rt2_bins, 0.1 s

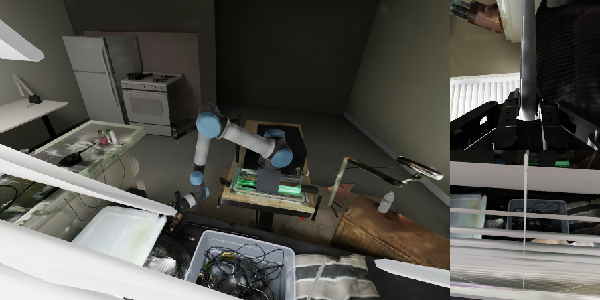R 458 -541 61, 83 -56 -2, 2 6 -100, 18. Camera 1152 -27 990, -82 -20 -53, -23 97 0

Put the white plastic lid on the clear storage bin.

0 128 128 128 128 128 128 255
